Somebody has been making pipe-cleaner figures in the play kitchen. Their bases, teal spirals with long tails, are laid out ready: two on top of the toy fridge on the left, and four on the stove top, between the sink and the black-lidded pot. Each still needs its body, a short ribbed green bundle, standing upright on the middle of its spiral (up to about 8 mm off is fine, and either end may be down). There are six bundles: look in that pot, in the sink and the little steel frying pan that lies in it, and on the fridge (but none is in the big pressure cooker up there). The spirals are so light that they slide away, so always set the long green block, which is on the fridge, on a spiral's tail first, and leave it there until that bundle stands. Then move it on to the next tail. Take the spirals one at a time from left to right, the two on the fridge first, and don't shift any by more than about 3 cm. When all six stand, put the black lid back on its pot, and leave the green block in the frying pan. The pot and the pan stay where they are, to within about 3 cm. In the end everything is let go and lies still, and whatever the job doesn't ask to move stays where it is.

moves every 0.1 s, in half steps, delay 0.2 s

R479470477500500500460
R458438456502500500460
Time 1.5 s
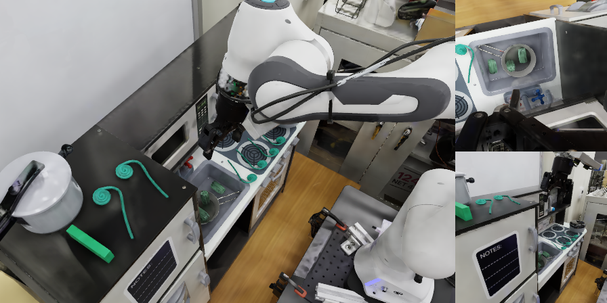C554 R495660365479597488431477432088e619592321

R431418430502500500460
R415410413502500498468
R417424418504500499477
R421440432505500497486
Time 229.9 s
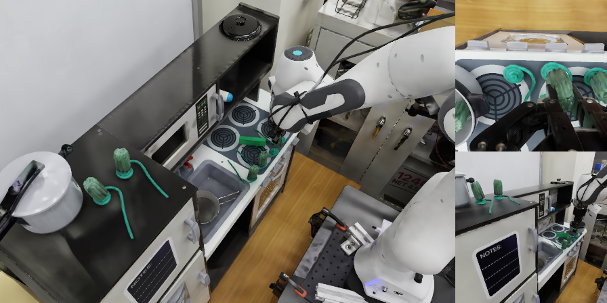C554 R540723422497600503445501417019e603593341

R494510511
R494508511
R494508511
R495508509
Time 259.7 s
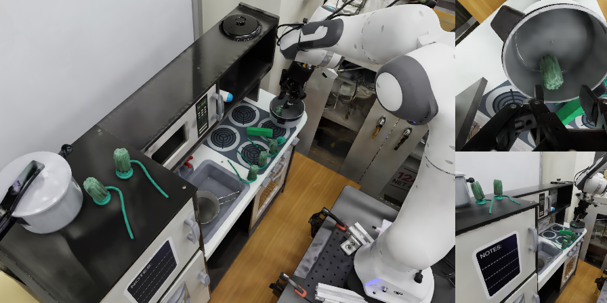C554 R549722461472596491529500404044e592603365

R492552511
R492552513
R494546515
R495536518
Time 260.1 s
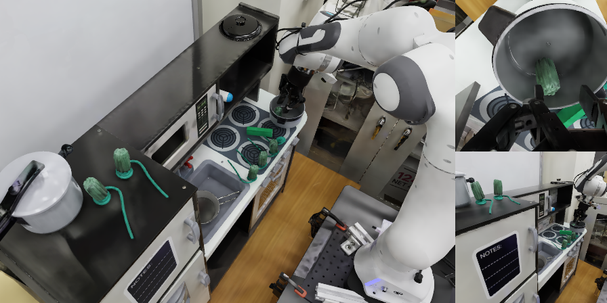C554 R548727459472595490529498404044e591604366

R495530518
R495528518
R495530518
R496534516
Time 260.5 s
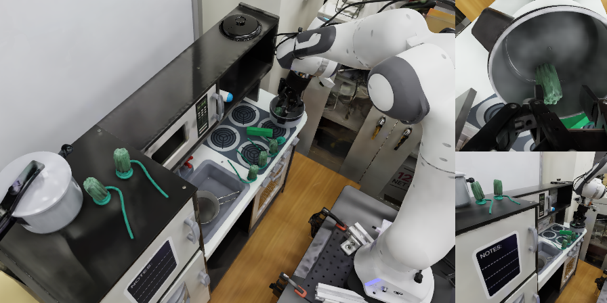C554 R548730459472595490529498404044e589605367

R496532516
R498526516
R498520516
R497516518
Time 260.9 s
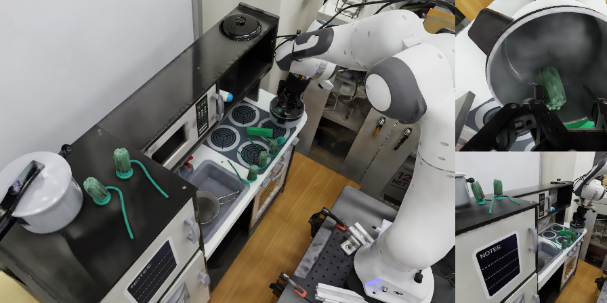C554 R547732459472595490529498404044e589605368

R497514518
R498514514
R498510512
R497506510
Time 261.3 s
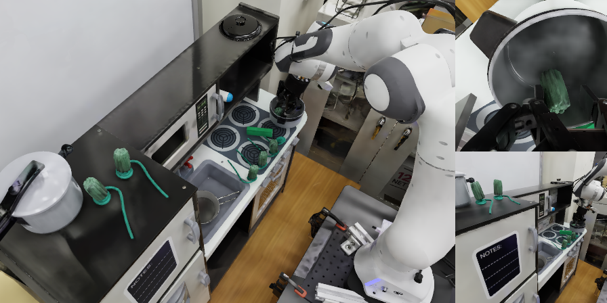C554 R547734460472596491529500404044e588606368

R497500508
R497498506
R497496504
hold
